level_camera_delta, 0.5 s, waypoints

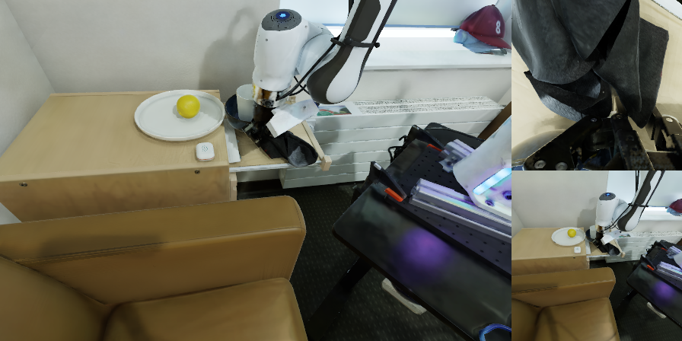R 43 468 569, -3 98 19, -81 9 -59, 20. Camera 487, 4 72 69, 100 -6 0

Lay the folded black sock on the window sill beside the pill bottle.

R514416484500500500480
